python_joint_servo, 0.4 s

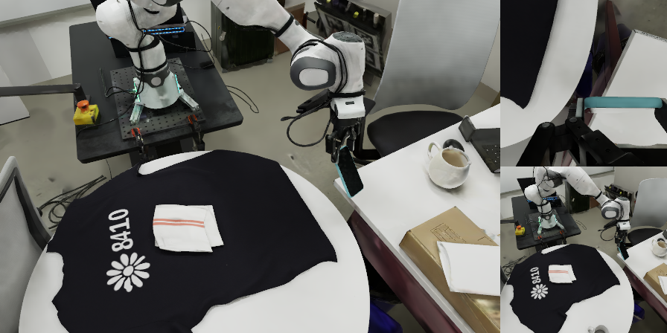R joints 19 40 23 -95 -33 140 35, 581 445 134, 22 4 -97, -42 90 -6, 72. Camera 1165 -41 883, -63 22 -74, 34 94 -1
arm.servo_j([0.323, 0.698, 0.408, -1.651, -0.583, 2.440, 0.603])
arm.gripper.move(0.072)

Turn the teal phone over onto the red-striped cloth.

arm.servo_j([0.217, 0.777, 0.472, -1.368, -0.417, 1.770, 0.041])
arm.gripper.move(0.055)
